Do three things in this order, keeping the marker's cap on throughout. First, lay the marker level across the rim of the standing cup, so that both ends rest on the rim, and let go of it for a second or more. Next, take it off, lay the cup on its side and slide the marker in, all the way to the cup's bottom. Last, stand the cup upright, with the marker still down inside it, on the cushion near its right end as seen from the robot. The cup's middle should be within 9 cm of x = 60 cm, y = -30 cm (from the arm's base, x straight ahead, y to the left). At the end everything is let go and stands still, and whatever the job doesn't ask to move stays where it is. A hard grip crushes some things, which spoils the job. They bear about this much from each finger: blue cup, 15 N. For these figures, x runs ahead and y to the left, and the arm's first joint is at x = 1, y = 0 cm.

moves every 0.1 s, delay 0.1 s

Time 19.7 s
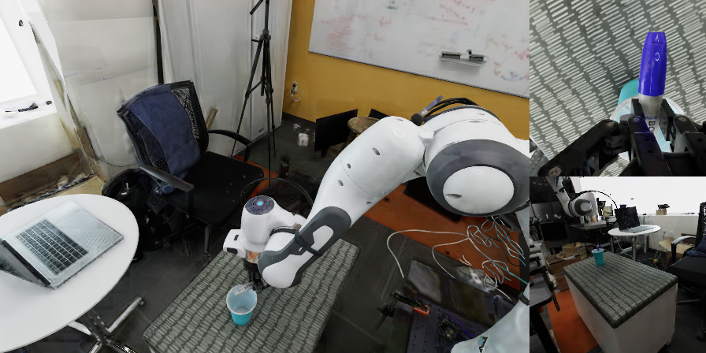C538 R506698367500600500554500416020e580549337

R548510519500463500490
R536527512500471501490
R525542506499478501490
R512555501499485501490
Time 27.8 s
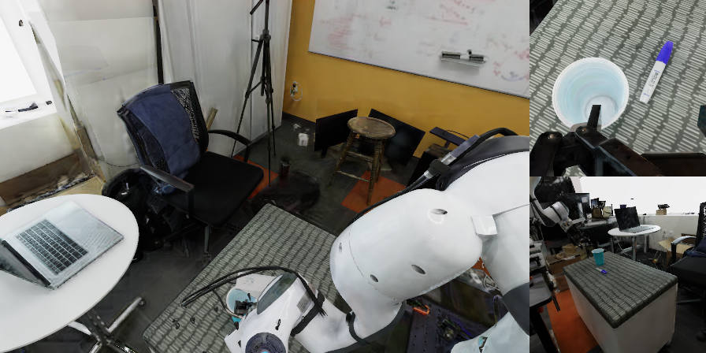C538 R509695348501575566600504493088e572549296

R460528490533483498500
R468544499528486501500
R473555505524488503500
R476559508520490504500
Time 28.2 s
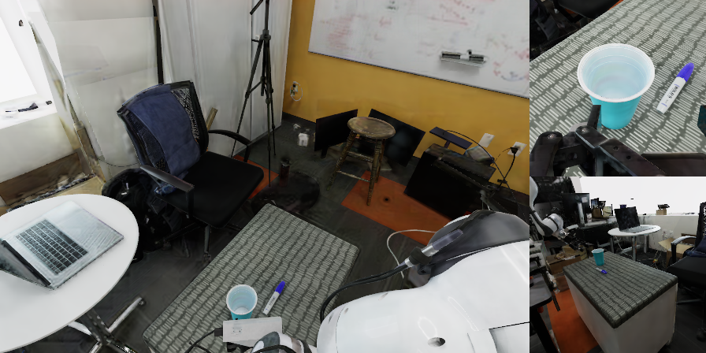C538 R504703342492555583600499510088e567564281

R478557508518490504500
R477544506514492504500
R477531503512493504500
R477515501509495504500
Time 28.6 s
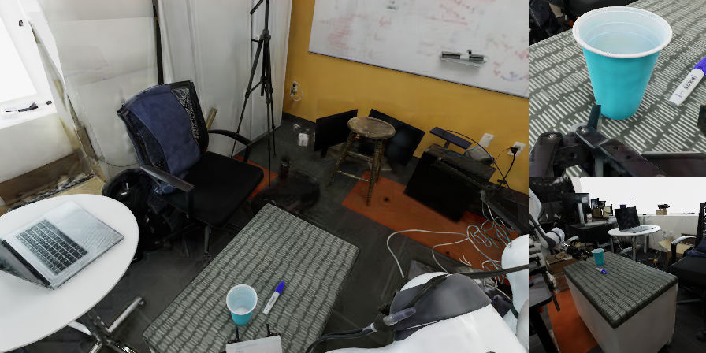C538 R504721345486544589599497517088e563584275

R478504500507496504500
R481498500506497504500
R483496500505497504500
R485496500505497503500
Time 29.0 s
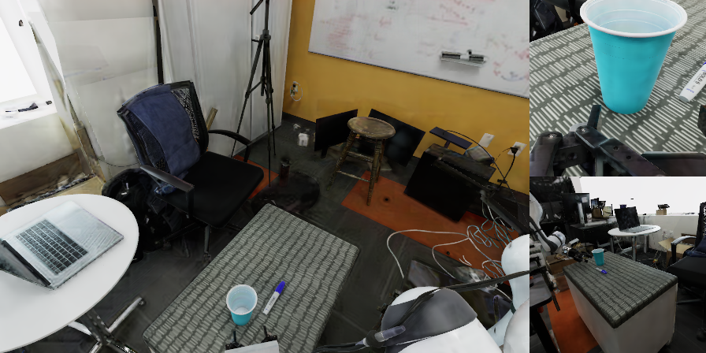C538 R502723345485542589598498518088e563589275

R487497500505497503500
R489498499504498503500
R493500499503498502500
R496501499
